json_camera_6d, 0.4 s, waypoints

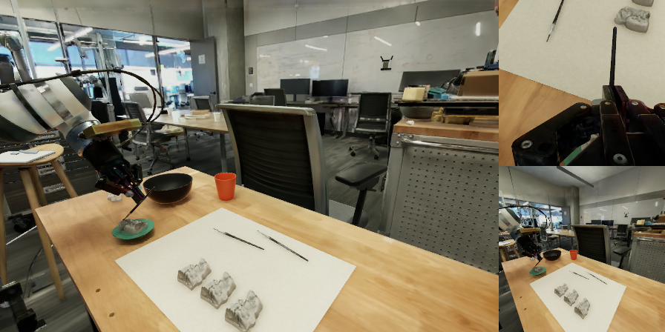R -280 79 624, 65 76 -1, -36 30 -88, 4. Camera 387, -2 -95 -31
{"arm": {"position": [-0.280, 0.079, 0.624], "rotation": [0.668, -0.578, -0.469, -0.363, 0.297, -0.883], "gripper": 0.004}}

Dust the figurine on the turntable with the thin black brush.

{"arm": {"position": [-0.271, 0.081, 0.619], "rotation": [0.666, -0.566, -0.485, -0.389, 0.291, -0.874], "gripper": 0.000}}
